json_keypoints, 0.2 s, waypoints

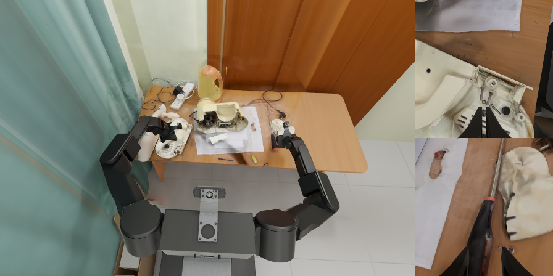R 588 -380 87, 65 19 -73, 24 -97 -3, 29. L 551 210 101, 9 -47 -88, -98 -18 0, 3. Camera -139 -5 1194, 54 3 -84, 4 -100 0
{"right": {"points": [509.6, -402.3, 175.5, 582.1, -356.3, 88.3, 593.8, -403.4, 86.6]}, "left": {"points": [539.9, 266.0, 206.9, 539.2, 207.5, 101.5, 561.9, 211.7, 101.5]}}

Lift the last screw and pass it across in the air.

{"right": {"points": [518.0, -415.9, 169.6, 591.2, -377.9, 78.8, 599.3, -427.5, 78.6]}, "left": {"points": [540.1, 267.9, 207.5, 541.5, 210.5, 101.6, 561.2, 214.1, 101.8]}}
